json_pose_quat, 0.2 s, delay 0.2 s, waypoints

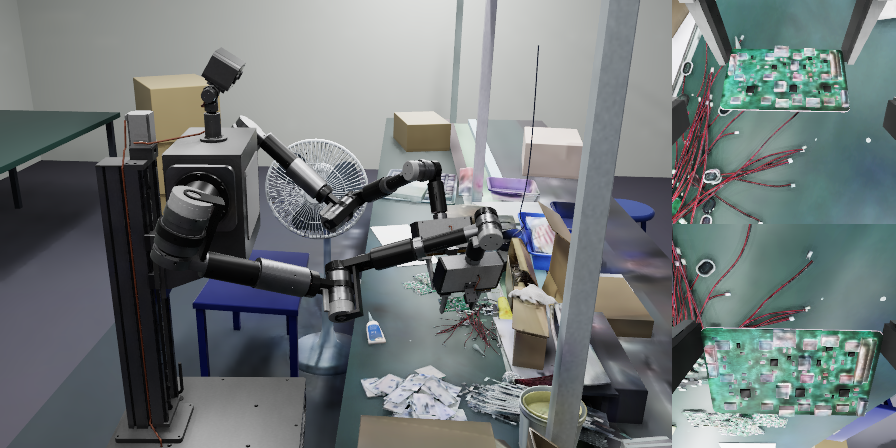R 671 -136 118, -10 35 -93, -97 -26 1, 72. L 658 -87 161, 13 -47 -87, -97 -26 0, 82. Base. Camera 386 -1633 883, -1 94 -34, 100 1 0
{"right": {"position": [0.671, -0.136, 0.118], "rotation": [0.110, -0.778, 0.599, 0.152], "gripper": 0.072}, "left": {"position": [0.658, -0.087, 0.161], "rotation": [0.151, 0.767, -0.590, 0.200], "gripper": 0.082}, "base": [0.000, 0.000, 0.000]}

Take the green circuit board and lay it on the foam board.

{"right": {"position": [0.672, -0.131, 0.122], "rotation": [0.110, -0.779, 0.598, 0.151], "gripper": 0.059}, "left": {"position": [0.659, -0.090, 0.142], "rotation": [0.150, 0.767, -0.591, 0.200]}, "base": [0.000, 0.000, 0.001]}
